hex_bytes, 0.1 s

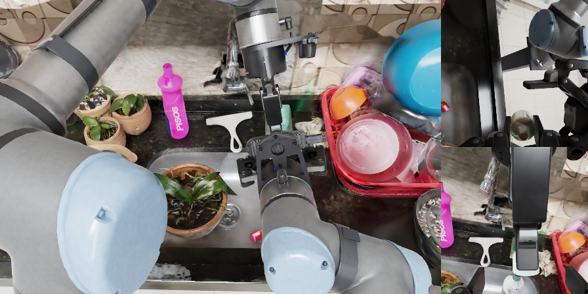R 95 509 411, 7 43 90, 98 -21 2, 87. L 94 496 426, 18 76 -62, -11 -61 -78, 28. Camera 948, -2 78 63, 100 3 0

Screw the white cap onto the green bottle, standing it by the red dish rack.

7B77A48707987C786301B800800800800800800FE9
